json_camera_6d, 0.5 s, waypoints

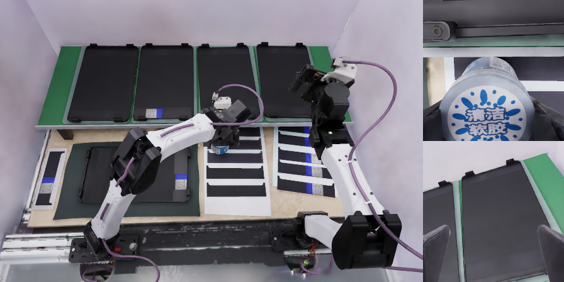R 299 -184 875, 14 -82 55, 96 26 14, 90. L 30 -1 1035, -1 -3 100, 100 -4 1, 66. Camera 963, 3 -50 -87
{"right": {"position": [0.299, -0.184, 0.875], "rotation": [0.254, -0.508, -0.823, 0.957, 0.256, 0.137], "gripper": 0.090}, "left": {"position": [0.030, -0.001, 1.035], "rotation": [-0.037, -0.999, -0.028, 0.999, -0.037, 0.013], "gripper": 0.066}}

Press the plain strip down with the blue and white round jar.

{"right": {"position": [0.299, -0.184, 0.875], "rotation": [0.253, -0.508, -0.823, 0.957, 0.256, 0.136], "gripper": 0.090}, "left": {"position": [0.030, 0.004, 1.038], "rotation": [-0.026, -0.999, -0.018, 1.000, -0.027, 0.016], "gripper": 0.030}}
